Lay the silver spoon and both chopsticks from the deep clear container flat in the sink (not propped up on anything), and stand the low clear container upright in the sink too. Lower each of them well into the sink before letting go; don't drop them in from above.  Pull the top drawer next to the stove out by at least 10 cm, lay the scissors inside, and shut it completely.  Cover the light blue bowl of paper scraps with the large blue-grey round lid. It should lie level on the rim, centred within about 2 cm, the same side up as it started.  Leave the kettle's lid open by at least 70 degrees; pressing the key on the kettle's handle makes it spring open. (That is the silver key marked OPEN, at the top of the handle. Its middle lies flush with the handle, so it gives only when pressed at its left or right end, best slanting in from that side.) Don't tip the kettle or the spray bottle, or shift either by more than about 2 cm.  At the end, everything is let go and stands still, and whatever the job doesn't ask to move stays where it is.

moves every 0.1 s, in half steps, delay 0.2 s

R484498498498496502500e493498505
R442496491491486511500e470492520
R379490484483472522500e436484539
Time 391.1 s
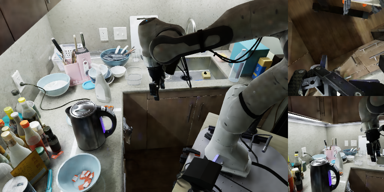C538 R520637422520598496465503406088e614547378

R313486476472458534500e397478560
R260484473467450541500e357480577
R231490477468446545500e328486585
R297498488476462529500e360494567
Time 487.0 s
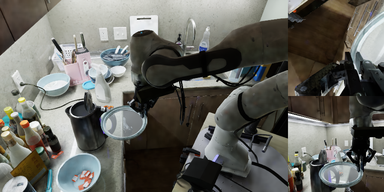C538 R500640388502600496411500454012e611552358

R432560460500514500490
R449548477498512498490
R445548481498512498490
R439548484500512498490
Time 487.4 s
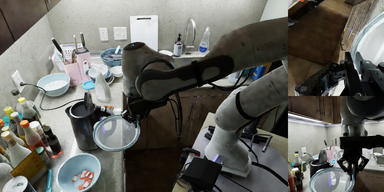C538 R492646380501600496410500456012e605550360

R429554481502512498490
R442550487504510497490
R440552486504510497490
R436554486502510498490
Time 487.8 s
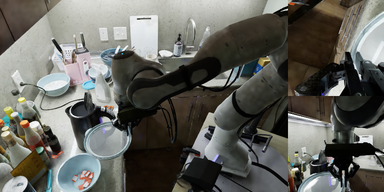C538 R484651374501600495409499458012e596548365

R427558479502510498490
R440550486502508498490
R437550480500508498490
R432552477498508498490
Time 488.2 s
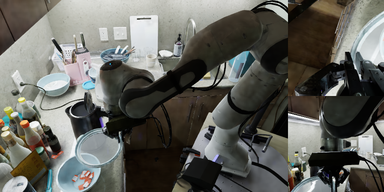C538 R475657369501600496409500459012e585547374

R427556469498510498490
R439552468494508499490
R445550467492508499490
R453546468494506499490
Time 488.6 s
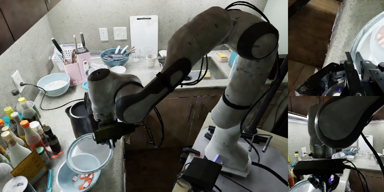C538 R466662366501600499408501461012e572548388

R460542473498506498490
R467536476
R473532481
R480528488
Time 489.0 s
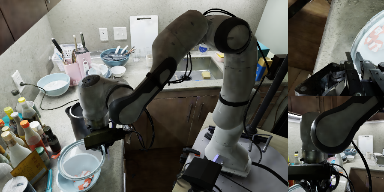C538 R458667362502600495407500462012e561553400

R485524494
R490522497504504499490
R490520497506504499490
R492520499506504499490
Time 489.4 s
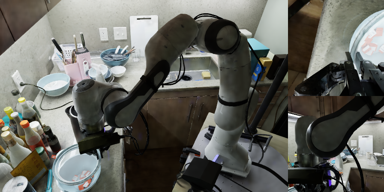C538 R454669358501600493407499463012e555556403

R494518499506504499490
R500516502506502497490
R503514506506502497490
R505512507506502499490
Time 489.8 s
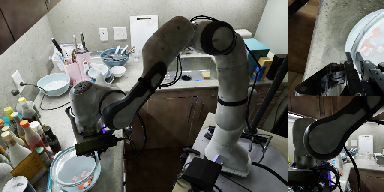C538 R452670357501600493407499464012e553558404

R507512509506502499490
R507510509506502499490
R509510507506502499490
R508508503
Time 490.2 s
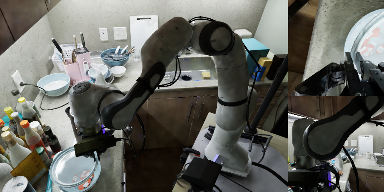C538 R452671358502600494407499464012e552558404

R506506501
R506504501
R504502503
R503500504
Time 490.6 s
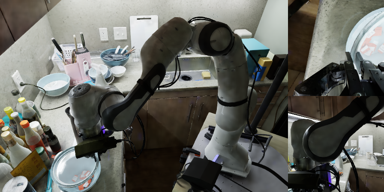C538 R452672358502600495406500465012e552559404

hold
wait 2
R498528500
R494558501
R492558497
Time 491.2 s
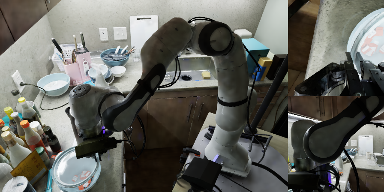C538 R453672358502600496406501465012e551559404

R492556489
R490546487
R491530489496500501518
R491518489496500503518
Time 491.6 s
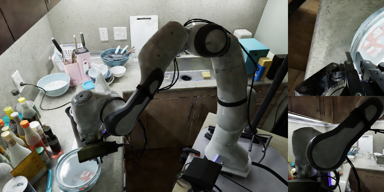C538 R453679359503600498407502465012e549561405

R491510489496500503517
R491506489496500503509
R491506491
R493506491
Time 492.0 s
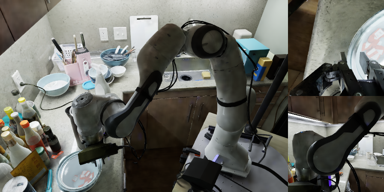C538 R453682359503600497407501464030e547562406

R493506493
R495506495
R496504497
hold
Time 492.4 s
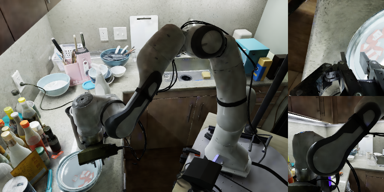C538 R452682358502600496407500464030e547562406

hold
R496496501
R516462502497500504500
R539428505493500511500
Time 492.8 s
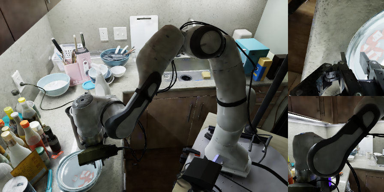C538 R452683358502600496407500464030e547562406

R570426509488502518500
R602438521487502524500
R611460528493500523500
R609496546503502520500
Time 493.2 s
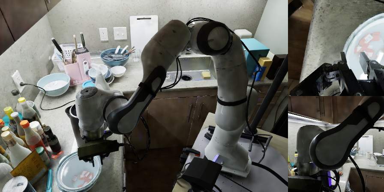C538 R453674355495599486406491466030e554558404

R586520555514502512500
R579538562516504514500
R564534556512504515500
R572532555503504524500
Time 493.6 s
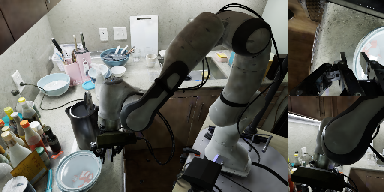C538 R464669354487596477408479468030e572548390

R568526554499502526500
R570542557496502529500
R569558562494504531500
R567572564490504530500
